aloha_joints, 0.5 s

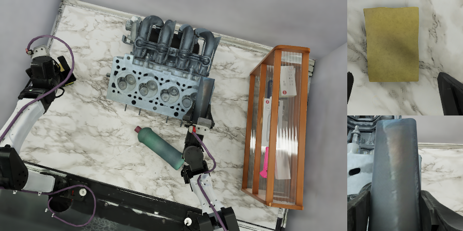R joints 31 97 35 66 29 -4, 425 -147 185, 100 2 7, 2 -100 3, 50. L joints 10 101 65 -14 -18 -21, 418 425 87, 54 42 -73, 60 -80 -1, 87. Camera 249 -94 1072, 13 4 -99, 25 -97 0
[0.171, 1.769, 1.136, -0.241, -0.320, -0.362, 1.00, 0.549, 1.701, 0.616, 1.158, 0.515, -0.068, 0.57]

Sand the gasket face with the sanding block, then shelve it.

[0.171, 1.769, 1.136, -0.241, -0.320, -0.362, 1.00, 0.545, 1.706, 0.606, 1.263, 0.535, -0.071, 0.34]
